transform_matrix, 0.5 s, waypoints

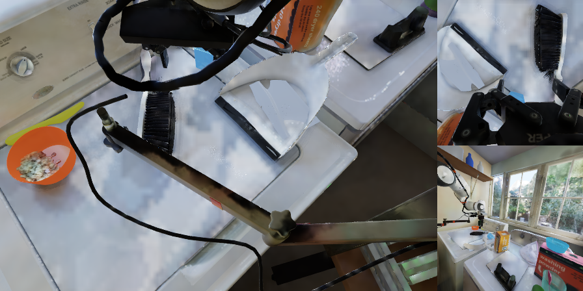R 510 -427 140, -1 -3 -100, 93 -37 0, 84. Camera 566 -62 533, -13 -44 -89, -96 28 0
matrix: 0.366 0.930 -0.010 0.510 0.930 -0.367 -0.030 -0.427 -0.031 0.002 -1.000 0.140; gripper: 0.084

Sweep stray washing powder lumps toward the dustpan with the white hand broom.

matrix: 0.290 0.957 0.000 0.549 0.957 -0.290 0.004 -0.425 0.004 -0.001 -1.000 0.136
